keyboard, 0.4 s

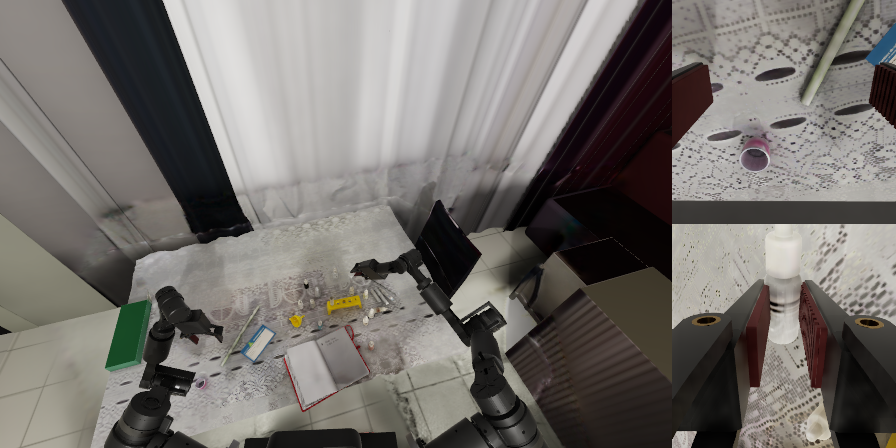R 60 1173 774, -43 78 45, 73 59 -35, 17. L -526 1123 432, 2 100 0, 100 -2 5, 86. Camera 1244, -2 73 68, 100 3 0

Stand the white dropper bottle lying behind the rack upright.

R> d4 w2 i12 q10 l3 x6
